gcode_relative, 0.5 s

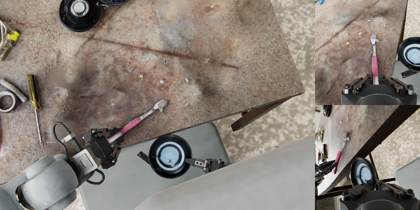R 140 -90 -21, 49 65 -58, -27 -52 -81, 7. L 259 38 17, 29 -53 -80, -95 -23 -19, 13. Camera 123 -1 1009, 17 -6 -98, -35 -94 0

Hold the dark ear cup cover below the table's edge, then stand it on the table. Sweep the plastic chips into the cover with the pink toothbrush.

T1 G91 G1 X-0.3 Y-12.7 Z0.5 A0.0 B0.0 C0.0 S0.0
T2 G91 G1 X-6.4 Y-1.7 Z0.3 A0.1 B-0.3 C-5.6 S0.0
